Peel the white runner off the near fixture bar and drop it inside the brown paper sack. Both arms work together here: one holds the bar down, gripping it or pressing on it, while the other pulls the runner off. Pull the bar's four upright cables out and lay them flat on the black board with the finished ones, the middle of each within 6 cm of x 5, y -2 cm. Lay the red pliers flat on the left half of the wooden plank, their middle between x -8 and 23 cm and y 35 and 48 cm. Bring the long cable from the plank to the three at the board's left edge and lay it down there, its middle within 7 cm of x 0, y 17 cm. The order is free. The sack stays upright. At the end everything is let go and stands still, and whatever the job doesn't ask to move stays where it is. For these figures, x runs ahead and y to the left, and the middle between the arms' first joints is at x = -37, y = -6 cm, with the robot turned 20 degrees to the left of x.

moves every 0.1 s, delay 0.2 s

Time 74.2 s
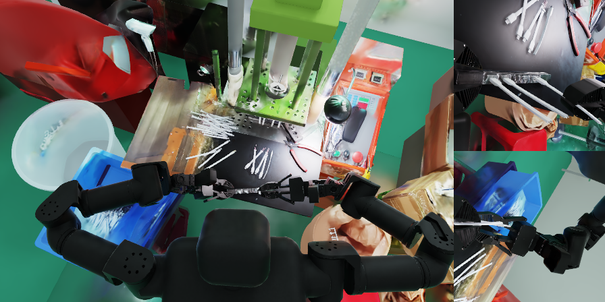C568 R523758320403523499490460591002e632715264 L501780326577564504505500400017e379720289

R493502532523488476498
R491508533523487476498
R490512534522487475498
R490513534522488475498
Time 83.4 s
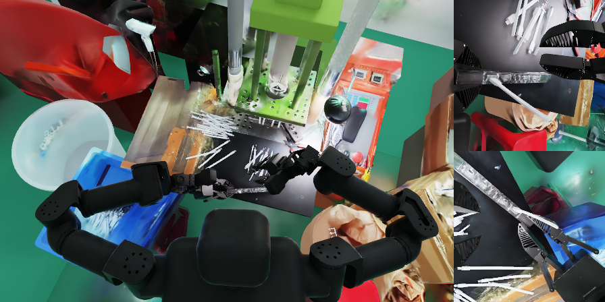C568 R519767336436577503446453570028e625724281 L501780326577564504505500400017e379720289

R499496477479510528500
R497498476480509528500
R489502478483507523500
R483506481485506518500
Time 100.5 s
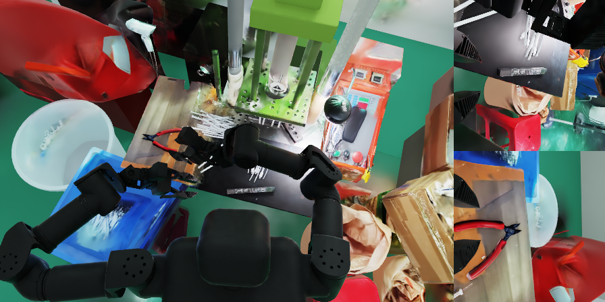C568 R447760363426558535542500591039e568736321 L470759323582557500499500400036e368707257

hold
hold
hold
hold
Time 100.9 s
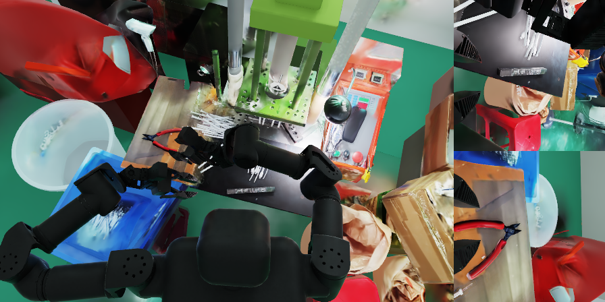C568 R447760363426557535542500591039e568736321 L470759323582557500499500400036e368707257

hold
hold
hold
hold
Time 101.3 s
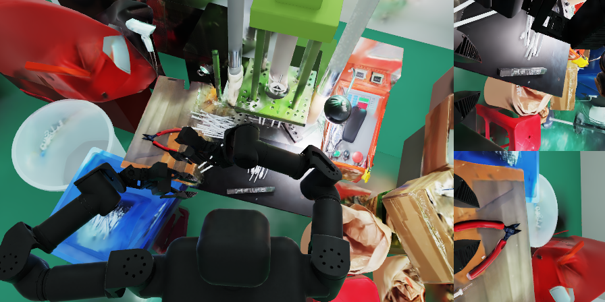C568 R447760363426557535542500591039e568736321 L470759323582557500499500400036e368707257

done
